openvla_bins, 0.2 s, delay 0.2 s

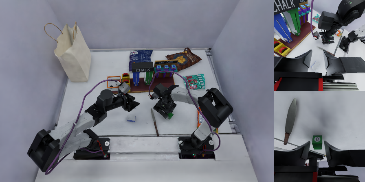R 200 149 983, 0 49 87, 65 -66 37, 54. L -8 54 858, 86 -29 43, 51 54 -66, 42. Camera 954, 0 -49 -87

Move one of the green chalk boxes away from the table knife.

128 128 128 128 128 128 171 128 128 128 128 128 128 135
